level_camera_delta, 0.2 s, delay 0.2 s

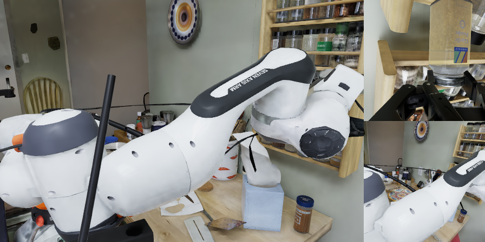R 390 68 717, 45 -26 85, -83 23 51, 43. Camera 542, 0 26 96, 100 0 0

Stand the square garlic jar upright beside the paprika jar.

R449507457479491523460
